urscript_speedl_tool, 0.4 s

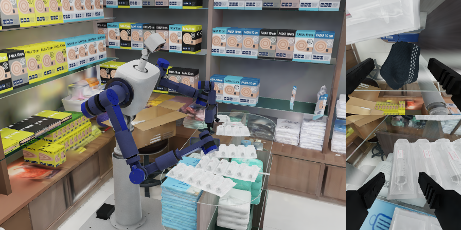R 177 790 1614, 11 64 76, 99 0 -14, 47. L 242 795 1932, -1 100 1, -34 0 -94, 77. Base. Camera 827, 0 34 94, 100 0 0

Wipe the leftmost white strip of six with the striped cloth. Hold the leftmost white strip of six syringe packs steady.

speedl(in_tool([-0.024, 0.000, 0.022, 0.00, 0.00, 0.00]), a=5) # right
rq_move(135) # right
speedl(in_tool([0.001, -0.001, 0.033, 0.00, 0.01, 0.01]), a=5) # left
rq_move(141) # left
set_base([0.000, 0.000, 0.000])
